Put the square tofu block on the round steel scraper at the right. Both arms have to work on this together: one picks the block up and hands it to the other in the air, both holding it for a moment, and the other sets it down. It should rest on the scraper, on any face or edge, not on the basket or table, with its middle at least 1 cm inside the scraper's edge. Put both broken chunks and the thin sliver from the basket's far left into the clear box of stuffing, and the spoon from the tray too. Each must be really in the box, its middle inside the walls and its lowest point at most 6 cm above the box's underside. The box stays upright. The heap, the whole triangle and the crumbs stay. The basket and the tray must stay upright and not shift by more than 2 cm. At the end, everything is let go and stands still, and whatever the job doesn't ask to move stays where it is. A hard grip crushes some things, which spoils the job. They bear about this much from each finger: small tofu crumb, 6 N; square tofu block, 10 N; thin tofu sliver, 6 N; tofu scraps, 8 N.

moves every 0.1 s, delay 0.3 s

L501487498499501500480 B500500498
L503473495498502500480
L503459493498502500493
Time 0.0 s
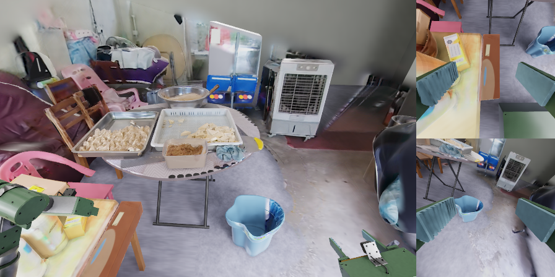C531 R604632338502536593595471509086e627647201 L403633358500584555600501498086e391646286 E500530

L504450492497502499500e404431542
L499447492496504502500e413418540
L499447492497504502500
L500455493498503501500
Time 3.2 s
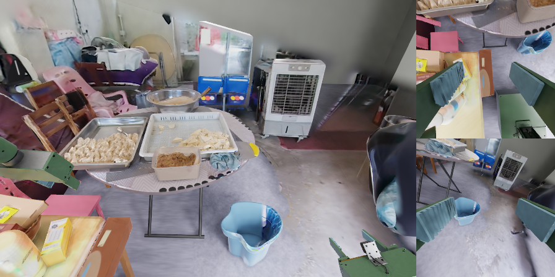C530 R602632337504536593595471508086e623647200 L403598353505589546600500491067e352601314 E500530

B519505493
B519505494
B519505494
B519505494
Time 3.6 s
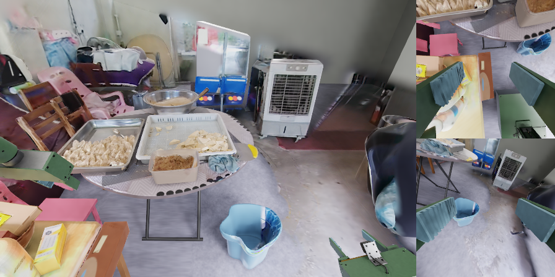C530 R602630340504536593595471508086e623645203 L403597356505589546600500491067e353599316 E500530

B519504494
B519504493
B518504493
B518505493
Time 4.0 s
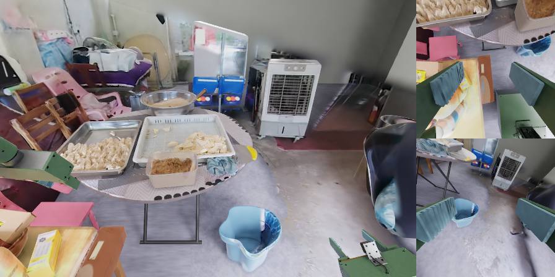C530 R601630336503536593595471508086e623645200 L402597352504589546600500491067e352599311 E500530

B518505494
B518505494
B519505494
B519505494
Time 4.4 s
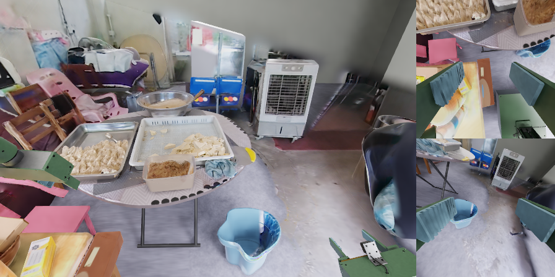C531 R601636331504536593595471508086e623651195 L402602348505589546600500491067e352605308 E500530

B519504493
B519504493
B519504494
B519505494
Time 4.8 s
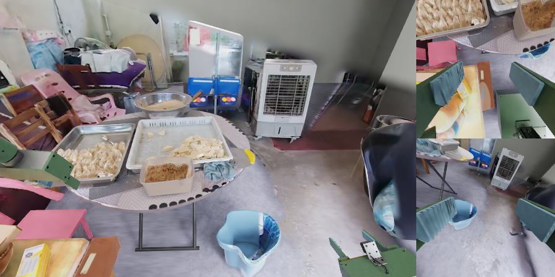C531 R601632337503536593595471508086e623647200 L402599352504589546600500491067e352601312 E500530

B519505494
B518505494
B518505493
B518505493
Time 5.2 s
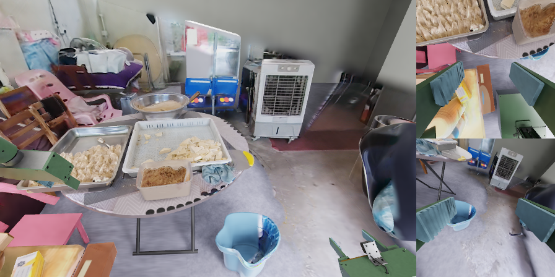C531 R601632337503536593595471508086e623647200 L402599353504589546600500491067e352601313 E500530

B518504493
B519504493
B519504494
B519505494
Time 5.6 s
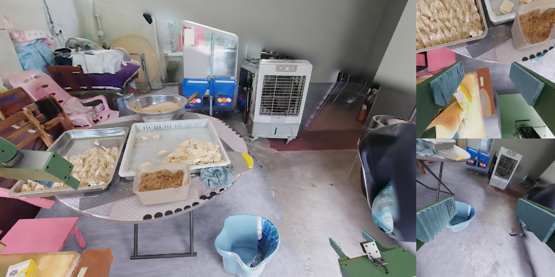C531 R600634335504536593595471507086e621648198 L401600352505589546600500491067e350603312 E500530

B519505494
B519505494
B518505494
B518505493
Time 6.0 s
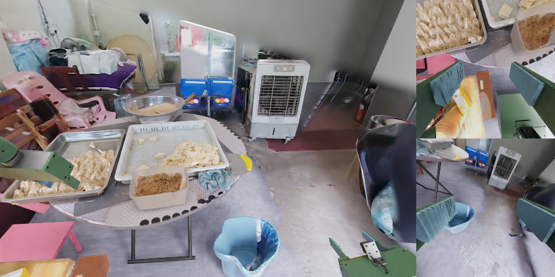C531 R606635338503536593595471509086e629650201 L407602352504589546600500492067e357604312 E500530

B518504493
B519504494
B519504493
B519504494
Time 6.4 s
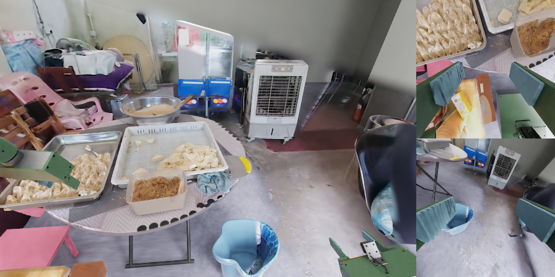C530 R600634337504536593595471507086e621649200 L401601355505589546600500490067e351603315 E500530

B519505494
B519505493
B518505493
B518505493
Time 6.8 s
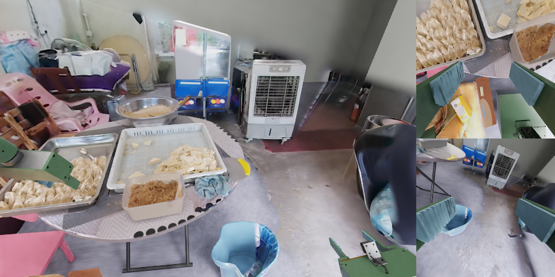C531 R602633335504536593595471508086e623648198 L403600351505589546600500491067e353602311 E500530

B518504494
B518504494
B519504494
B519505494
